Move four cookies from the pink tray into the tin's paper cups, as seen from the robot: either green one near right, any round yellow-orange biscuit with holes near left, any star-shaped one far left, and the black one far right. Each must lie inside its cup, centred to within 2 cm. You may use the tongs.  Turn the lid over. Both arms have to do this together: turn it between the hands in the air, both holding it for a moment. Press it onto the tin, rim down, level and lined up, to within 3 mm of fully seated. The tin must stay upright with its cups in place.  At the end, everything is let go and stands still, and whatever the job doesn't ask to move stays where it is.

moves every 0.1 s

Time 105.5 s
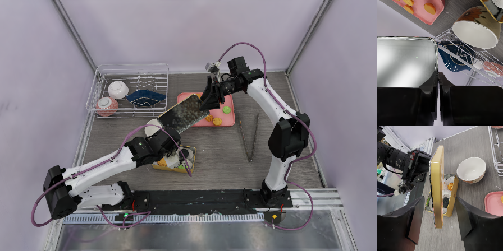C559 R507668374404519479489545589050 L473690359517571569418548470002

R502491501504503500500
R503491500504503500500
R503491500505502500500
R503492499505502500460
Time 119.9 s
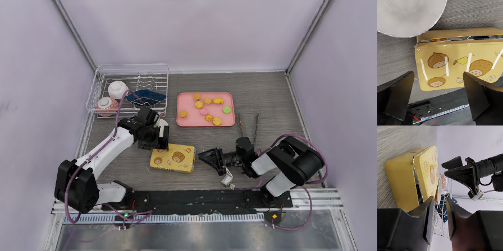C559 R507710334402513483487401502020 L463713348526593527596477485082

L499502498
L499502498
L499502498
L506496486503500504500
L513490475508500507500
L519488464512500510500
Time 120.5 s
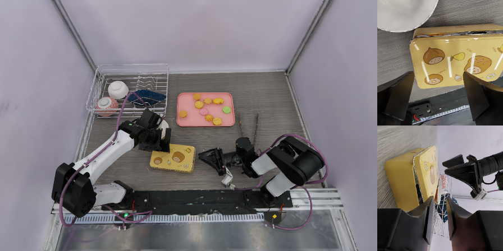C559 R507710334402513483487401502020 L466712344525592531596481480082

L520488460513497510500
L511494468511493511500
L507504471510490511500
L506511472510489511500
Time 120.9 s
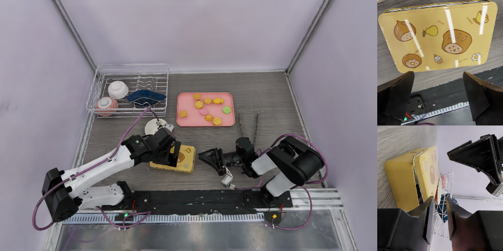C559 R507710334402513483487401502020 L473709331520589541596490474082

L506513473511490510500
L503519481510490508500
L500527491509489507500
L496534500506489506500
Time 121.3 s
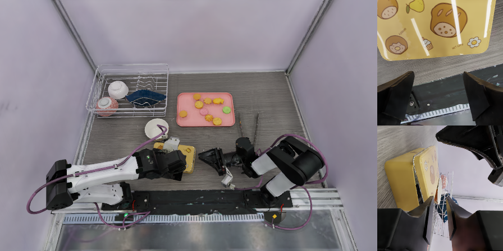C559 R507710334402513483487401502020 L475715322513587547597499476082

L498534505505492503500
L502525508505494500500
L505518509505496499500
L506509509505497499500
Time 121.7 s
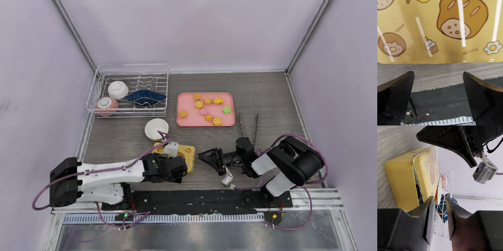C559 R507710334402513483487401502020 L474722322509587548598501480082

L505505508504497499500
L502502509504498500500
L501502511504498501500
L499503512503498501500
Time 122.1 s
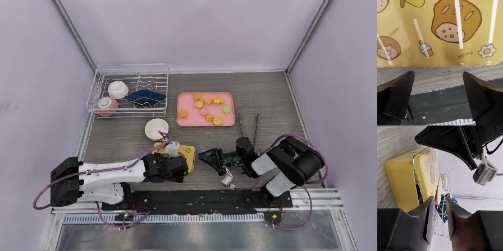C559 R507710334402513483487401502020 L476723323511586549598499480082

L499503513503498502500
L498503514503498502500
L499504512502499503500
L499503510502500503500
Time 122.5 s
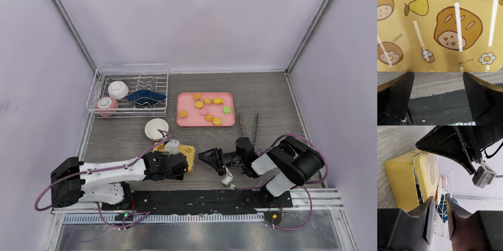C559 R507710334402513483487401502020 L476723325511586550598499481082

L500503509502500503500
L500502507
L501501506
L501501506
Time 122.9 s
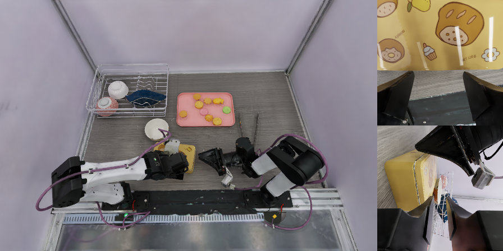C559 R507710334402513483487401502020 L476723326510586550598500481082

L500501506
L500487501
L500472497
L497453502500500499500
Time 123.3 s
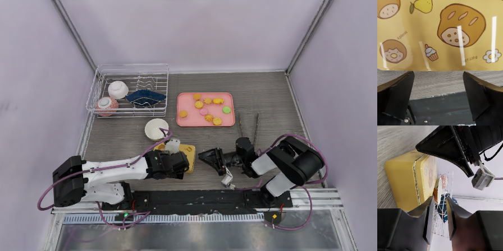C559 R507710334402513483487401502020 L476721327508586550598502481082

L494439509498499496500
L482452519494499494500
L472473524488501494500
L471494518485504495500
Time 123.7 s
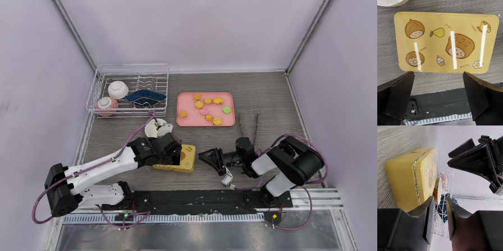C559 R507710334402513483487401502020 L471708336511586549599494489082

L478501515484508494500
L488501512485511491500
L493499513487511490500
L498497514489510489500
